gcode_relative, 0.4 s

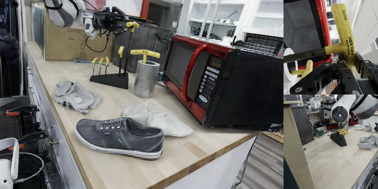R 605 56 299, 62 -78 8, -19 -5 98, 22. Camera 141 -653 306, 60 71 -37, 79 -59 17

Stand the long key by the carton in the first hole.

G91 G1 X-0.3 Y0.4 Z-4.7 A0.0 B0.0 C0.0 S0.1
